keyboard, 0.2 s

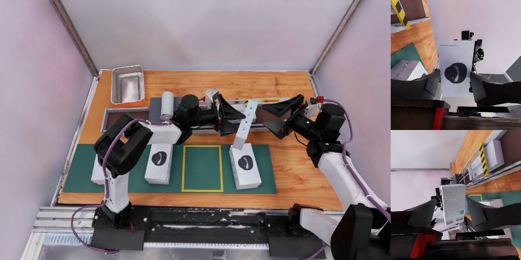R 236 632 429, -58 25 77, 26 96 -12, 85. L 145 654 414, 99 2 13, 2 -100 3, 79. Camera 855, -2 86 51, 100 2 0

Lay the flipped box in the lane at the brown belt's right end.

R> a9 f2 w1 j1 L> x12
